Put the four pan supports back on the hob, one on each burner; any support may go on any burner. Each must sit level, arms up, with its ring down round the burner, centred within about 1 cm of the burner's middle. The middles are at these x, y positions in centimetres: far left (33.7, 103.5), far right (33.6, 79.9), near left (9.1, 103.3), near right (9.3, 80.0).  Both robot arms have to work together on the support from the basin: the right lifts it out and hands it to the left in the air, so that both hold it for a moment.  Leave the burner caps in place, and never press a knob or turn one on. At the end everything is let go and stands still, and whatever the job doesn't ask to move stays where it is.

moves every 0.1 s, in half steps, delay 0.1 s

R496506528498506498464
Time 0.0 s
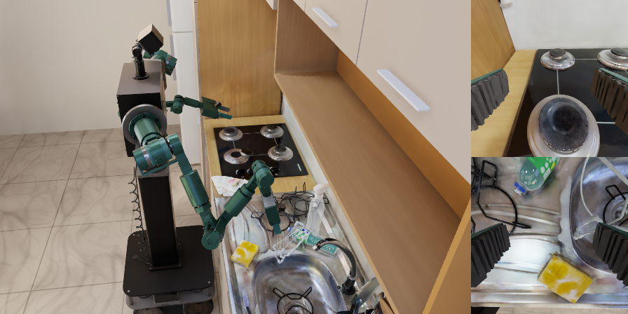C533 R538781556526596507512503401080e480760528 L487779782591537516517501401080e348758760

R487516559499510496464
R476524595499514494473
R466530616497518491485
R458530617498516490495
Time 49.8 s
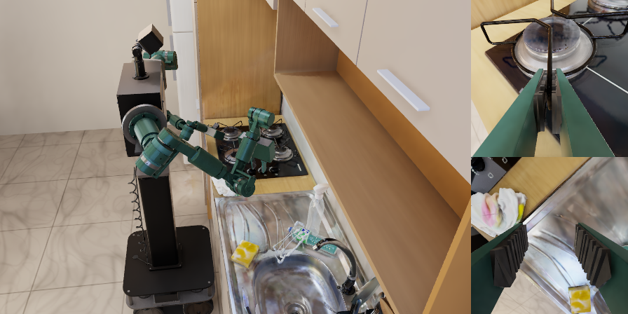C533 R523764625511598514585498447044e497739571 L474803760546561565580504440005e398774762

hold
hold
L500500502500500502508
L500502500
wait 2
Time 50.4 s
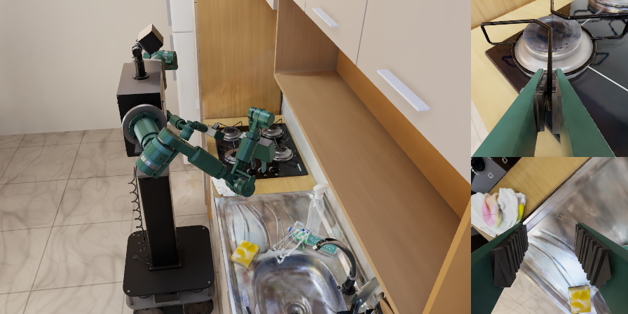C533 R523764625511598514585498447044e497739571 L474803760545562565580505440006e398774762

L500502500500500500509
hold
L500502502500500500514
hold
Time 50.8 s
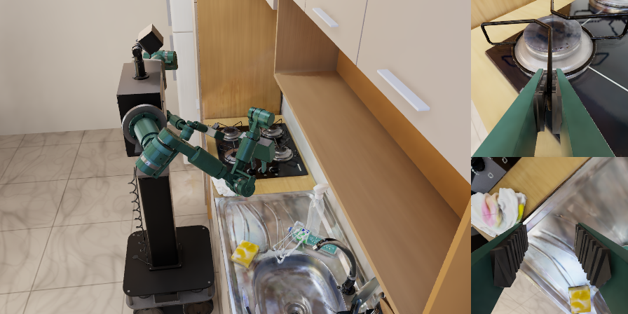C533 R523764625511598514585498447044e497739571 L474803760545562565580504440012e398774762

L500502500500500500496
L500502500500500500489
L500502500500500500524
L500502500500500500528
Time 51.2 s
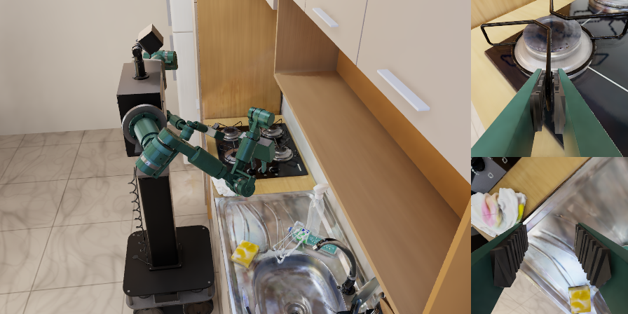C533 R523764625511598514585498447044e497739571 L475803760545561565580504440017e398774762

L494484489500500500520
L485466480500500500508
L476440472500504498500
L471420467500506498500
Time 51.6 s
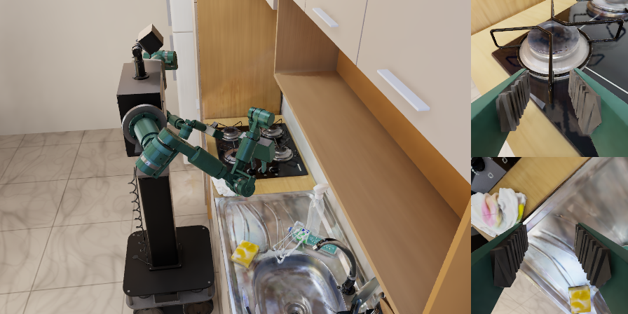C533 R523764625511598514585498447044e497739571 L471796757546561564579505439037e398774760

L474414482501514494500
L479412495501522490500
L483432506501520492500e480498515
L491454509499516494500e474498512
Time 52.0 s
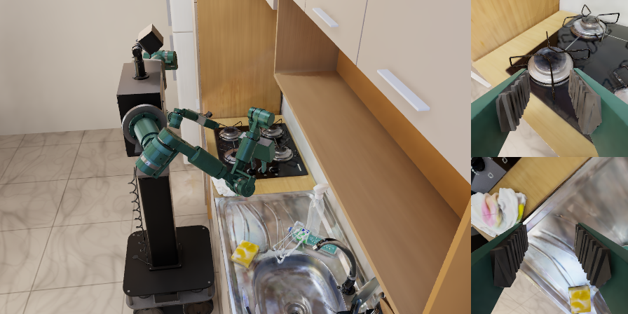C533 R523764625511598514585498447044e497739571 L467778754557558558571501429037e398774760

L495478507500508498500
L498496502
hold
hold
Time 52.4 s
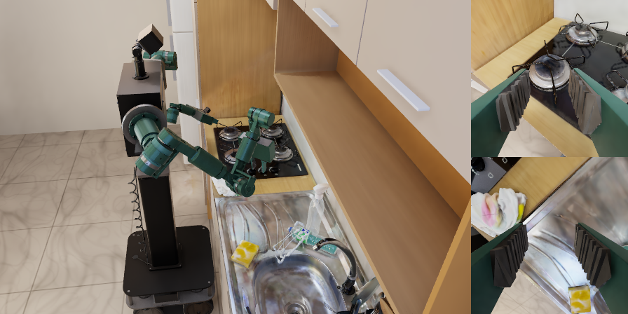C533 R523764625511598514585498447044e497739571 L466775755560557556568500427037e395774761

hold
hold
hold
hold
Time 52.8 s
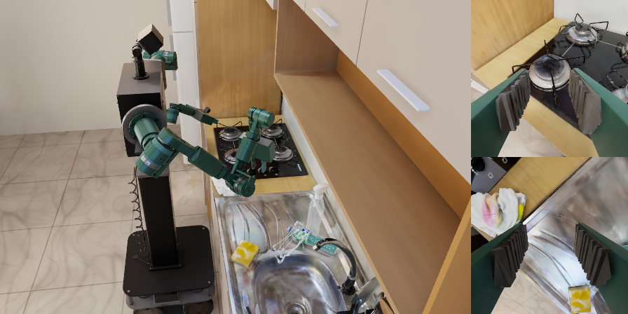C533 R523764625511598514585498447044e497739571 L466775755560557556568500427037e395774761

hold
hold
hold
hold
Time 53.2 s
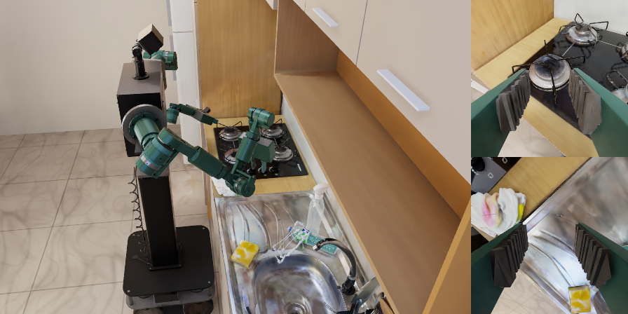C533 R523764625511598514585498447044e497739571 L466775755560557556568500427037e395774761

hold
hold
hold
hold
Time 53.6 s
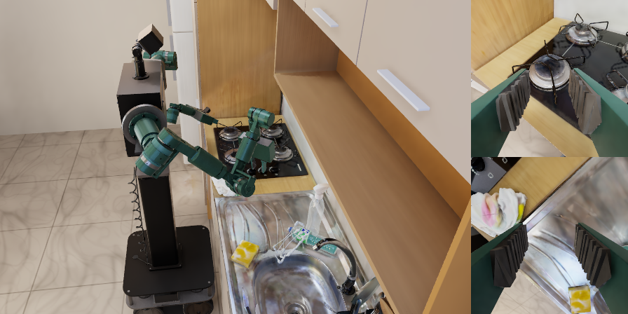C533 R523764625511598514585498447044e497739571 L466775755560557556568500427037e395774761

done
